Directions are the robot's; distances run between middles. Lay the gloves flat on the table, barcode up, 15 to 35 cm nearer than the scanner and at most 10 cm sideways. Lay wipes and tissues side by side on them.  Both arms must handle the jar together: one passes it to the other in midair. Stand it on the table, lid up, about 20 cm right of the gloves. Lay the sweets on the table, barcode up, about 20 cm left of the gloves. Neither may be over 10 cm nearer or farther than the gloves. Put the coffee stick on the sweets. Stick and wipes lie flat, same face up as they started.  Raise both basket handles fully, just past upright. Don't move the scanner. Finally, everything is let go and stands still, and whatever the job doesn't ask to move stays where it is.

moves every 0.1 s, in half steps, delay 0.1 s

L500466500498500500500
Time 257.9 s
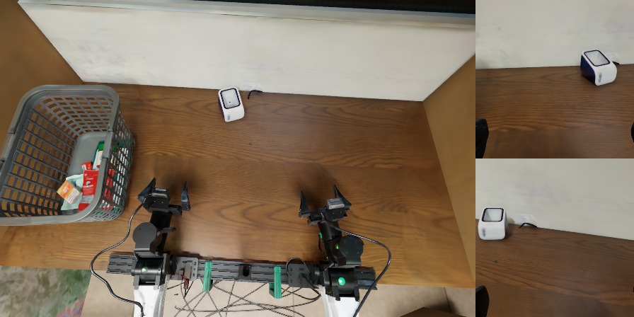C566 R561678303488505599598488513097 L447680311512508599599501488097

L500430500494498500500
L500384500490498503500
L500348498494496502500
L498354498490494503500
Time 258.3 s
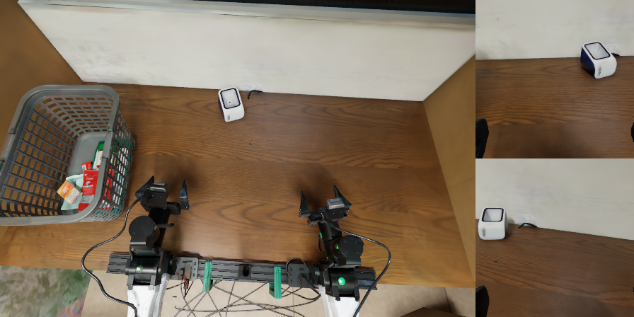C566 R561678303488505599598488513097 L448673311511519598599500488097

L494370500486494503500
L482390501484492503500
L472402504486492505500
L456416505486494505500
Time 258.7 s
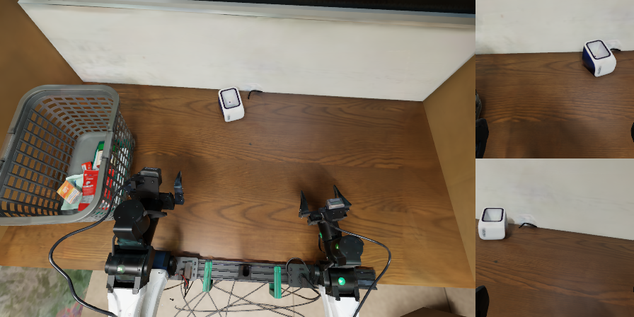C566 R561678303488505599598488513097 L447658310509532594600500490097

L448422505484498505500
L444434508484504505500
L447438510488512505500
L466448508496516504500
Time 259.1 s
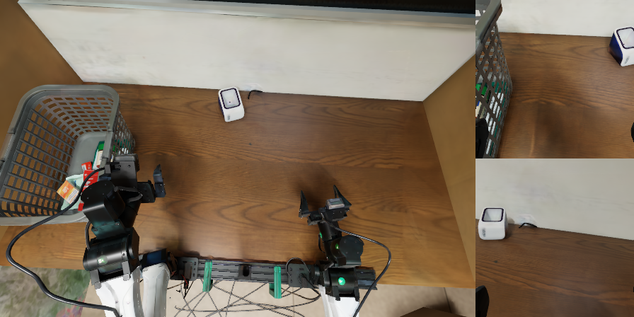C566 R561678303488505599598488513097 L433650311497549587600500504097

L467454510498518506500
L456456509496516506500
L441456512497514508500
L437462514497514510500
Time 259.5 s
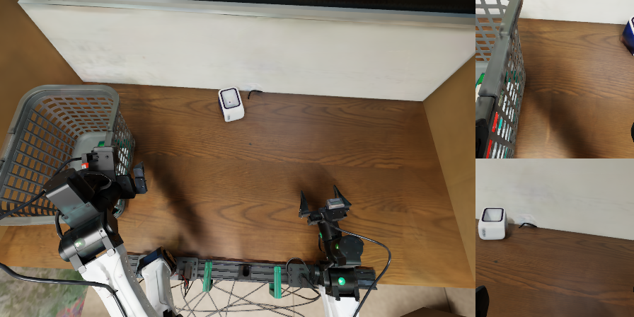C566 R561678303488505599598488513097 L422648311497558581600499504097

L435466514497514510500
L431466515497512512500
L447464514501512512500
L445470514497512512500
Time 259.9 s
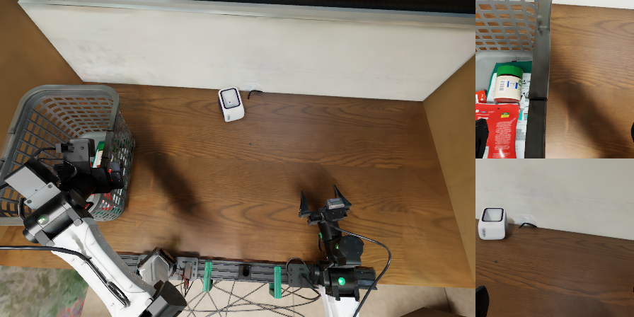C566 R561678303488505599598488513097 L409649313498566575600499504097

L437472512493508511500
L429474513493506511500
L425478513491506511500
L419478511489504513500
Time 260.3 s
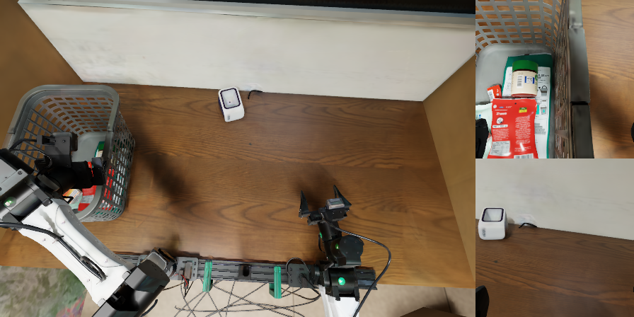C566 R561678303488505599598488513097 L398649314499572569600499503097

L419480511491502515500
L416484508489502515500
L424484505489502513500
L428484507489502513500
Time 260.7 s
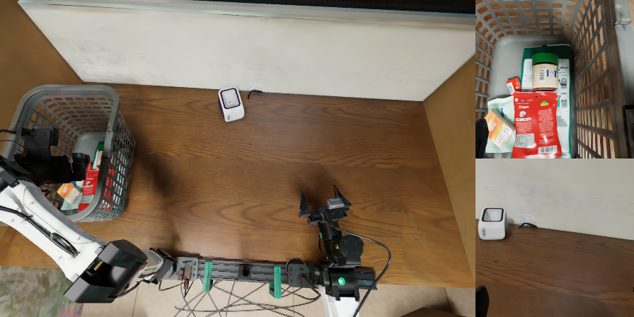C566 R561678303488505599598488513097 L388649316498577563600501503097

L442484506493500511500
L450484505495500510500
L458484503497500508500
L462484503497500508500
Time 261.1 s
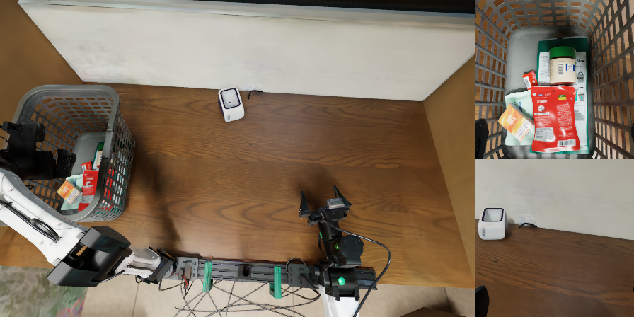C566 R561678303488505599598488513097 L377649316496582557600503503097

L466486502499500508500
L470486504499500508500
L474488502498500506500
L474488504
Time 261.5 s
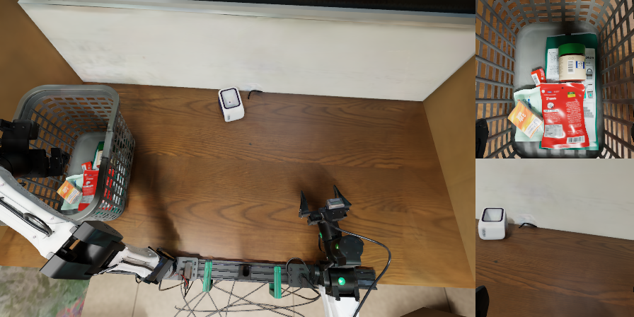C566 R561678303488505599598488513097 L373649317494584554600505503097

L474488502498500504500
L478488501
L482488503502502506500
L488488503502502506500
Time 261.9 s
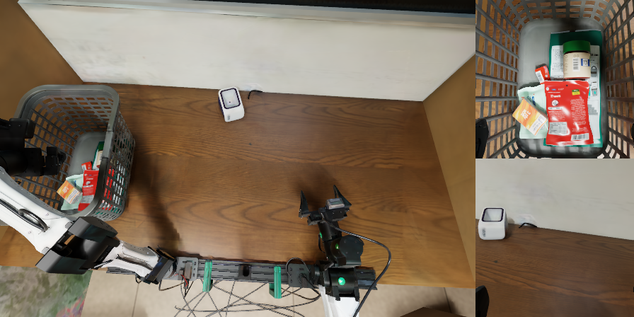C566 R561678303488505599598488513097 L371649317494585552600505503097

L490486503504502506500
L490486503504502504500
L492488503
L494492502
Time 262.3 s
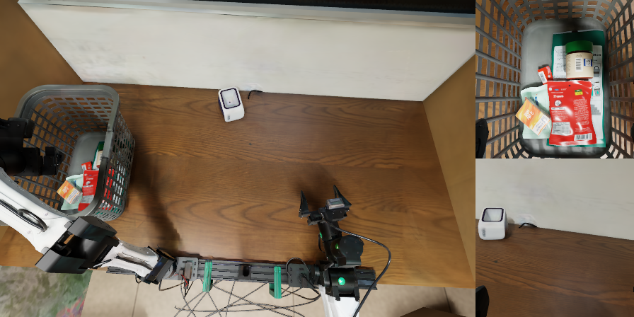C566 R561678303488505599598488513097 L370648317493585552600506503097

L498494502
L500496504
L502498502
hold
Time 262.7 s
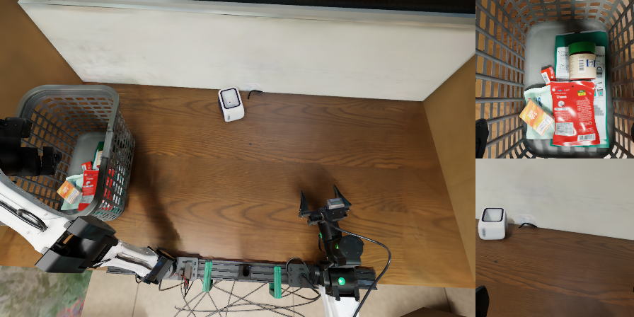C566 R561678303488505599598488513097 L369647317492585553600508503097

hold
hold
L505528512496500498500
L509556521492500495500
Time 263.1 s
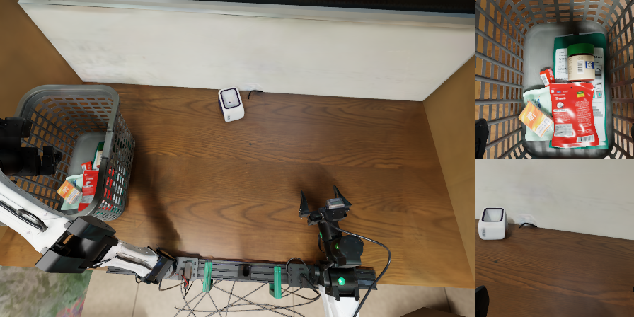C566 R561678303488505599598488513097 L369647317492584554600507502097

L513566521487498493500
L523568521486498493500
L522570523484496495500
L521564517484496495500
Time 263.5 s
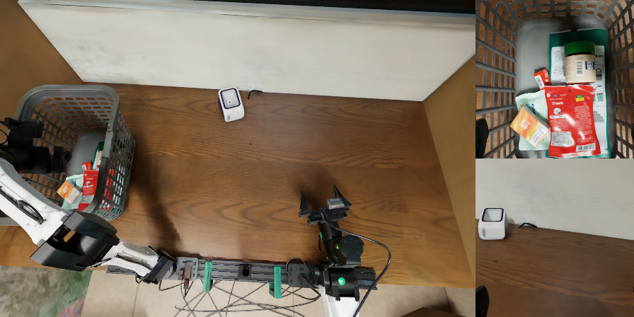C566 R561678303488505599598488513097 L369658322496586550600504501097

L519566517484496495500
L517574521484496495500
L517574517484496493500
L517582519481496491500
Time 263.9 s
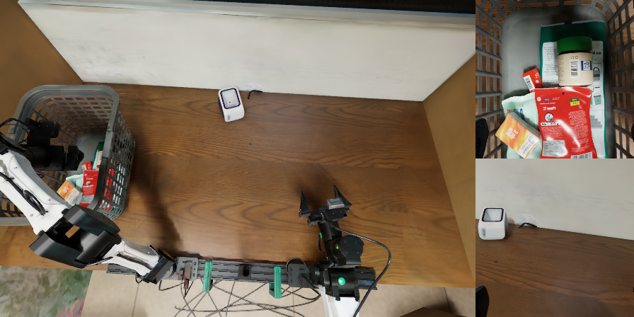C566 R561678303488505599598488513097 L371666325498589546600502500097

L515590521479496491500
L515588519479496491500
L517590521479496491500
L515592521480496493500
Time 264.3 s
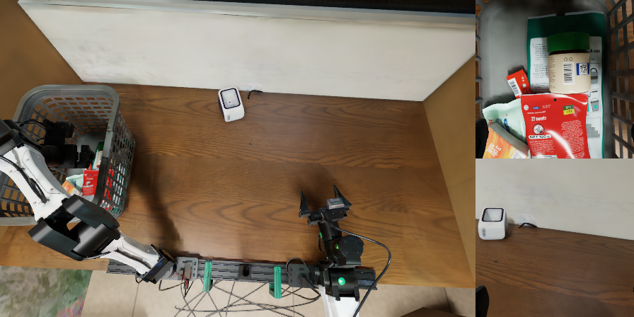C566 R561678303488505599598488513097 L374678330502592540600498499097

L517584517482496493500
L519590517480496493500
L517592519480496493500
L517584517482496493500
